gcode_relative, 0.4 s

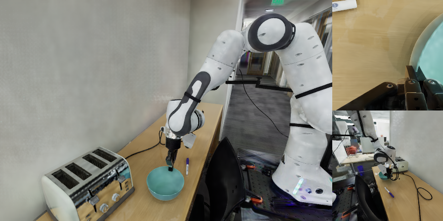R 520 55 71, 1 17 -98, -3 98 17, 4. Camera 317 685 621, 32 -88 -34, -94 -34 0

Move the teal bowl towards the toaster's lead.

G91 G1 X28.3 Y-21.2 Z40.1 A-20.3 B-4.9 C4.0 S0.0
